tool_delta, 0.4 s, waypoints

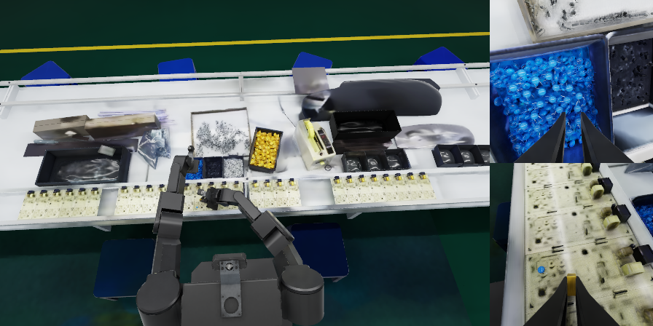R -218 1250 389, -76 64 11, 15 0 99, 8. L -271 1267 564, 19 97 16, 98 -18 -11, 16. Camera 1329, 0 90 43, 100 0 0

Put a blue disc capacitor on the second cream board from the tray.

R508497503500501499518 L504503497500500500499
